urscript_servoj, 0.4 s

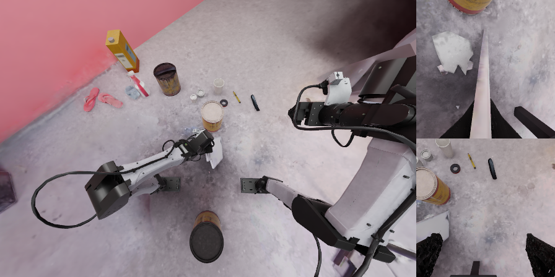R joints -13 78 110 -90 -6 -12, 270 -323 541, 54 -1 -84, 0 -100 1, 94. L joints -51 87 46 -23 1 -58, 212 14 240, 27 -36 -89, 6 -92 39, 10. Camera 64 0 907, 29 2 -96, 2 -100 -2
servoj([-0.2354, 1.3685, 1.9254, -1.5642, -0.1076, -0.2102]) # right
rq_move(1) # right
servoj([-0.8817, 1.5143, 0.8104, -0.3980, 0.0175, -1.0132]) # left
rq_move(228) # left

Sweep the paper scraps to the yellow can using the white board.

rq_move(0) # right
servoj([-0.9379, 1.3723, 0.9059, -0.6676, 0.0863, -0.7698]) # left
rq_move(255) # left
